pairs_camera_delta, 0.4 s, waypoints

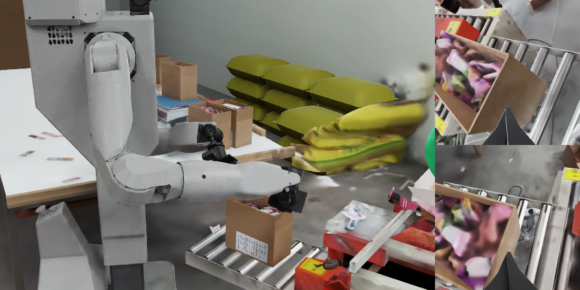R 217 196 1608, 12 45 88, 93 26 -26, 0. L 35 138 1779, 26 84 -48, -85 43 29, 0. Camera 839, 0 -94 -34

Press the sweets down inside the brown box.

R: position x=-19 y=-44 z=+9 rotation rx=-7.1 ry=+4.2 rz=+11.2 | L: position x=-4 y=-29 z=-10 rotation rx=+1.2 ry=-0.7 rz=-2.1
